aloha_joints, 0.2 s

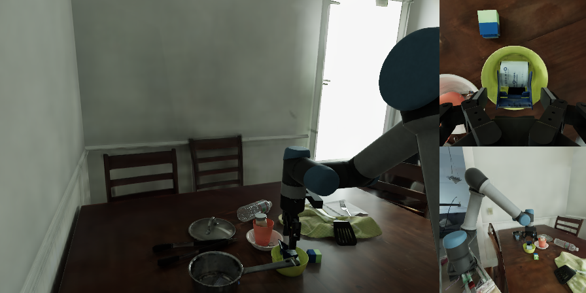R joints -216 -69 112 -133 -90 105, 515 -214 105, 0 0 -100, -62 79 0, 72. Camera 196 566 593, 60 -77 -22, -78 -62 2
[-3.778, -1.200, 1.949, -2.322, -1.567, 1.839, 0.85]

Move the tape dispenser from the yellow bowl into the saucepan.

[-3.778, -1.184, 1.957, -2.342, -1.567, 1.839, 0.85]
